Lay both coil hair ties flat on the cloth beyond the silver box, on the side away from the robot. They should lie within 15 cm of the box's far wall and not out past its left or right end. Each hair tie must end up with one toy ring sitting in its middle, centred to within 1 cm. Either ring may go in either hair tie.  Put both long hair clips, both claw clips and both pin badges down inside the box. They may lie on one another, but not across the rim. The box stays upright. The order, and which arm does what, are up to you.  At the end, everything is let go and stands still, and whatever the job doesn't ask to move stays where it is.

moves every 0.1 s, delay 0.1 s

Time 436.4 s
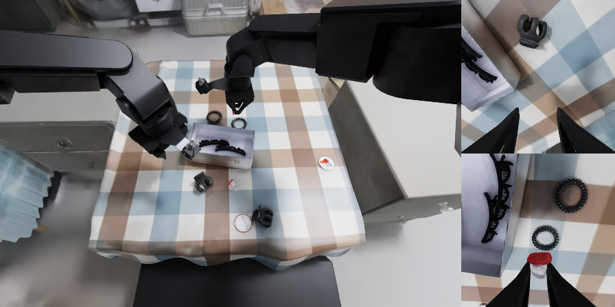C561 R508617354499600500490500599018e562533316 L467610315500600501438501421042e405525301

R502520507 L530520488501502504500
R502515502 L541517484501504504500
R503508502 L538511484500503503500
R503506502 L536507483500503503500
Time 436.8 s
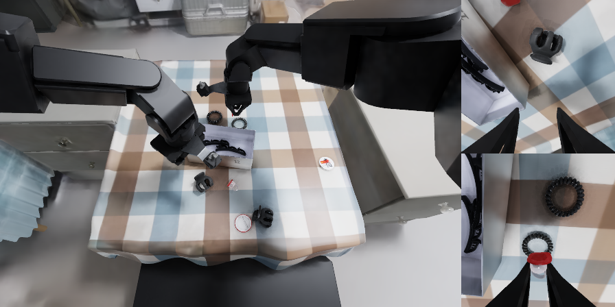C561 R508624357499600500492500600018e557536316 L477615314495600507439502421042e413530306

R501506500 L537505485501502504500
R499506499 L541504483501503503500
R500504499e501506499 L541508483501504503500
R501502500e502505499 L535511483500503504500
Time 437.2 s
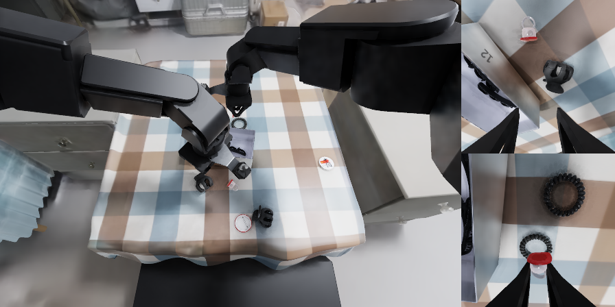C561 R508626357500600500492500600018e556537315 L490616310490599511439502421042e426534312

L530512486500502504500
R502499501 L518508492e530494509
R501498501 L511509495e525491508
R501498501 L507509499502502504500
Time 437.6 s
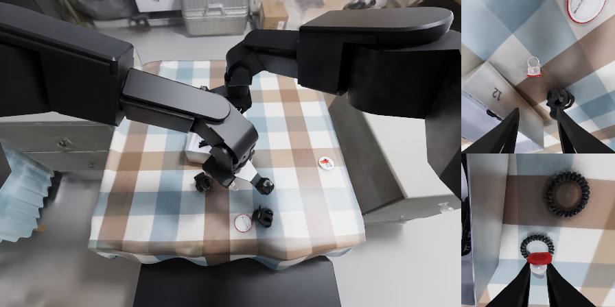C561 R508627357500600500491500600018e556539315 L499621305487599510438500422042e438538315

L512508500502501502500
L512508498
L506509498
L503511498e512501502
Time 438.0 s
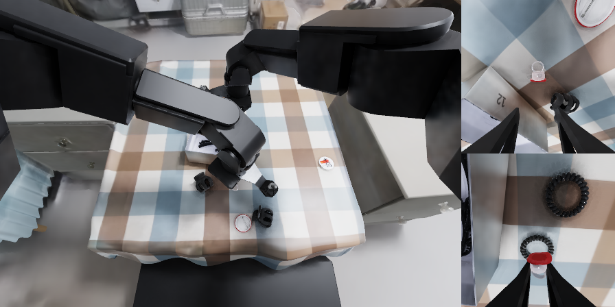C561 R508626357500600500492500600018e556539315 L502622305486598513437501422042e443537316

L503511497e512501502
L502507499
L503506500
L503507501
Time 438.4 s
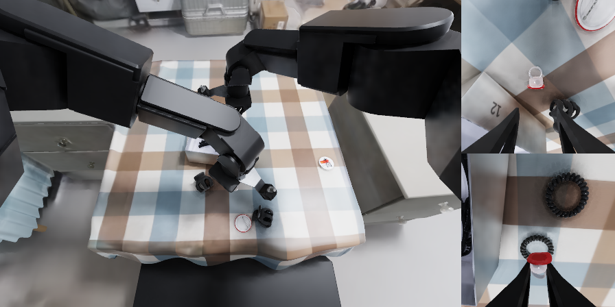C561 R508626357500600500492500600018e556539315 L501625305486598512437500422042e444538316

L503506499
L503505498
L504503497
L504503498
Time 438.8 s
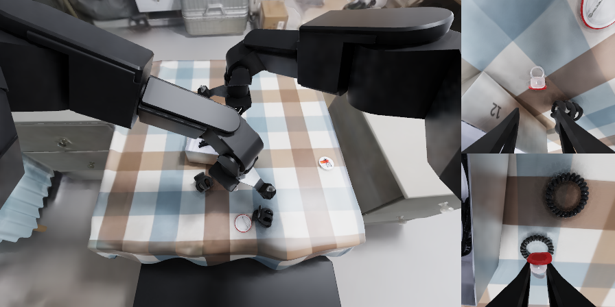C561 R508626357500600500492500600018e556539315 L501627305486598512438501422042e444538316

L504503497
L504502498
L503501498
hold
hold
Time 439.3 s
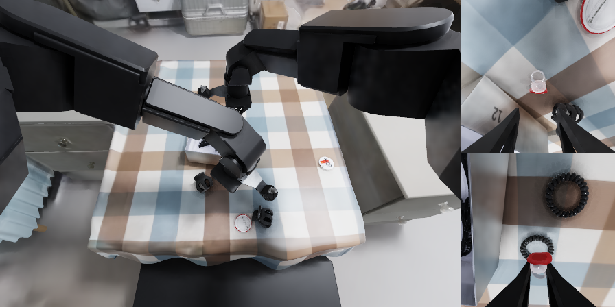C561 R508626357500600500492500600018e556539315 L502627305485598512437500422042e446538316

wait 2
R504504498
R507508496
R508512495
R507517494
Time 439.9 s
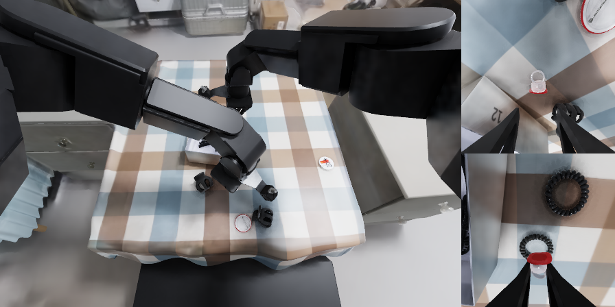C561 R509627357500600501491499600018e557539315 L502627305485598512437500422042e446538316

R504518494
R503517496
R504514499
R501512498
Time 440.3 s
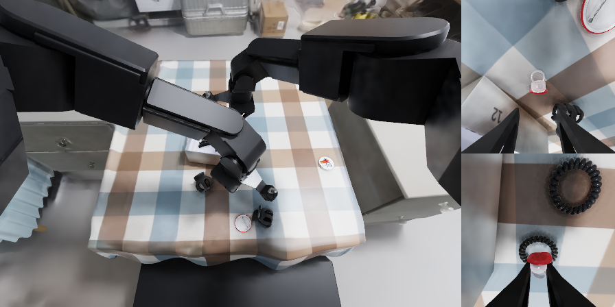C561 R510632357499600501492499600018e557542315 L502627305485598512437500422042e446538316

R499511496
R500510496
R501508496
R501507497
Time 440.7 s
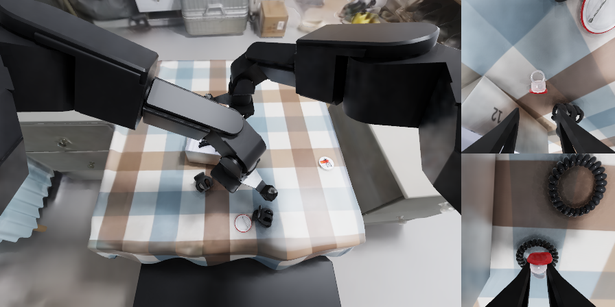C561 R510634357499600501492499600018e555543314 L502627305485598512437500422042e446539316

R500506497 L500510499501499501500
R500506496 L501520498501498502500
R500505496499500499514 L500521497
R500505496499500499509 L500514500e500516496
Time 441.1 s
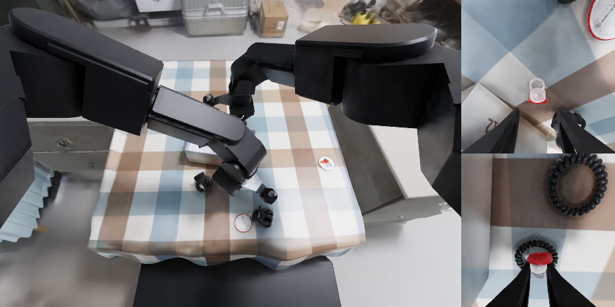C561 R510634357499600501492499600018e555543314 L503632304484598513438500422042e447542316

R499505496499500500506 L499507504e496511496
R499503496 L500507502
R500501498 L499505503
L498503505
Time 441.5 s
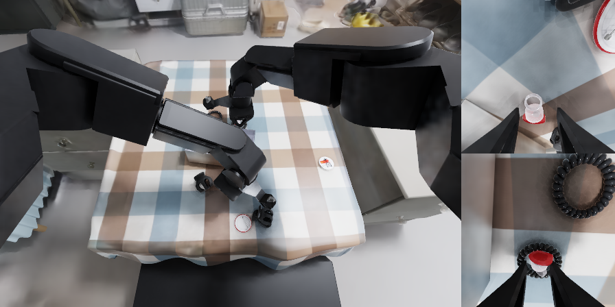C561 R510636356499600500492500600026e555544314 L503637303483598513438499422042e448547314

R500496499 L498502503
R500493499 L498502502
R500488500 L499501502
R499482501 L499500502
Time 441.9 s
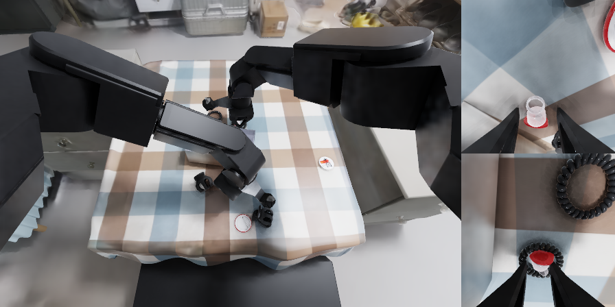C561 R510635355500600499491501600026e555544314 L502638304483598513438499421042e448547314

R502473503 L499498503501499500467e494503498
R502462507e523485503 L499498503501499500467e494503498
R506455505502501502534e533484503 L500499501500499499479
R510456499501504503534 L498499502500499500487
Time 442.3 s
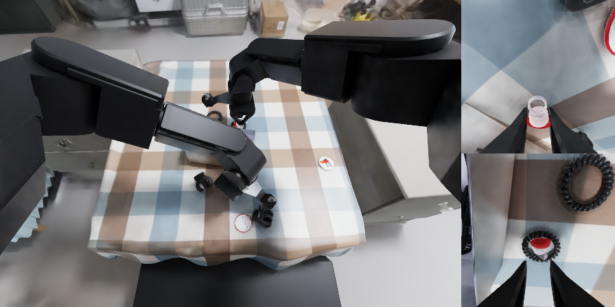C561 R511628354502600498492502600032e561541314 L503638304483598513438500422024e448549314

R513462497502503502522 L497499502500499500487
R520472494502506502500 L497499502500499500487
R524480488501510502500 L497499502
R532485484501511502500 L498499501
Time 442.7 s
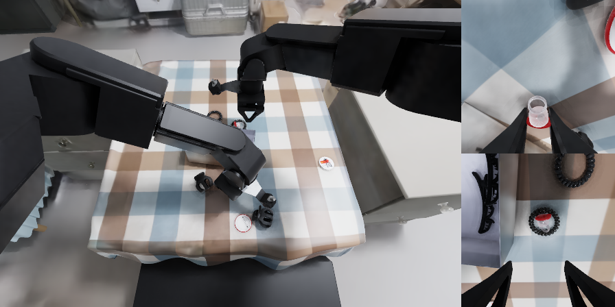C561 R518618352501600499502501600059e574538314 L503638304483598513438500421024e448549314

R521489488501506502500
R519492486500506502500
R523494483500510501500
R531496478499511502500
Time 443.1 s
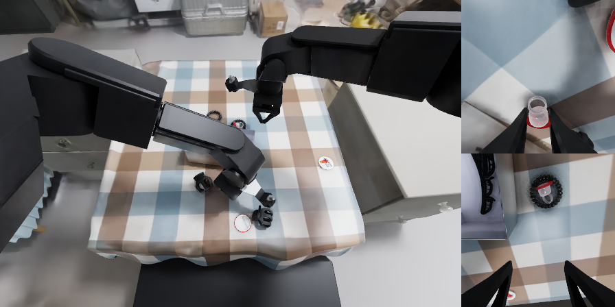C561 R528616348501600501516499599059e588537310 L502638304483598513439500421024e447549314

R525498484499507501500e528493489
R521497484499507501500e525491490 L500492500
R525496483500509500500 L501485500
R533491483501511501500 L501480500
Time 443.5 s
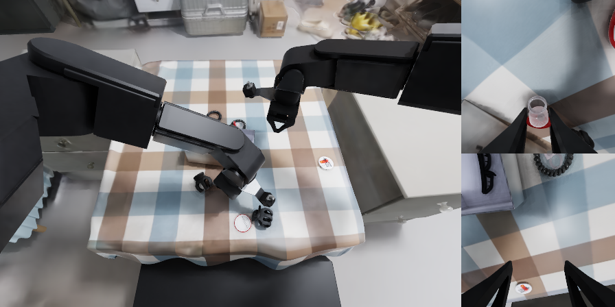C561 R538617341501600499529501596059e599537305 L502637304482598513439499421024e447548314

R527494489501508501500 L502484500
R521495486500507502500 L502478502
R523496483500510502500e525493484 L501472500
R532497478499512501500e531491478 L502465502
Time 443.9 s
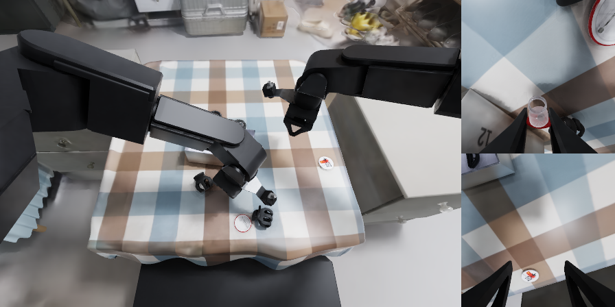C561 R548616337500600500543500590059e610536299 L502632303482598512439498421024e446545314

R528496486500508499500 L502474502e502471507
R523495487500507501500 L500476508501500497490e500468506
R525495484500510501500 L495473515501500498490
R534497479500513501500 L494468519501499498490
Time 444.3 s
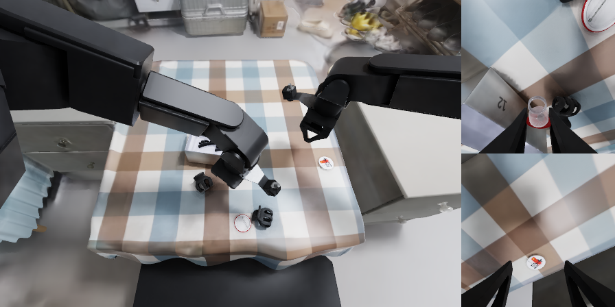C561 R559615331501600500555500584059e618534293 L502622306485598512440501420024e444536316

R525498484500509501500 L494478515
R518502486499507501500 L495486521501499497490
R517505487500509501500 L494493527500499496490
R524509483500510501500 L488494541502495498490e490485499
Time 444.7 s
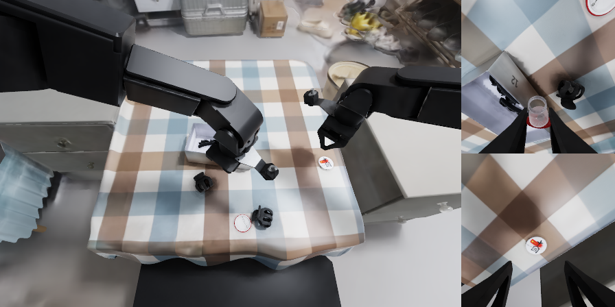C561 R569617326501600500566500575059e626533285 L501616311489599511440502420024e440529316

R520505488500507501500 L490493534503495499490
R510506494500505500500 L493493532503497499490
R502510497500505501500 L492496531500498498490
R502515495499506501500 L488495542502495498490
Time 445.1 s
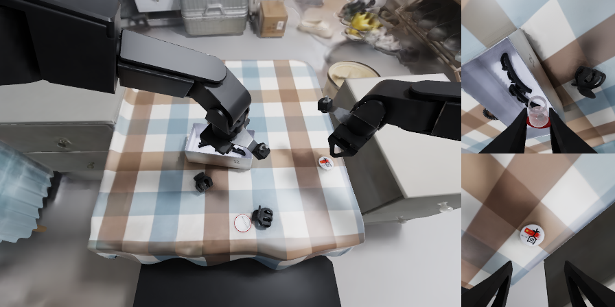C561 R576621322501600500573500568059e630534280 L498616322491599510442503418024e438526316

R502510497499504500500 L490493534503495499490
R501506501 L491494532502496498490
R499505503 L493495533501498497490
R500507502 L489494543502495498490
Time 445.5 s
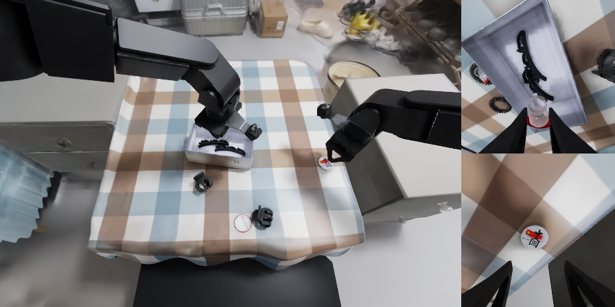C561 R576625321500600499576501565059e629537280 L495616333494599510445505416024e436525316

R500505501 L492494532503496499490e499499500
R501503501 L494493532503497499490e500500500
R500503501 L495496531500498496490
R500505501 L490499540501495497490
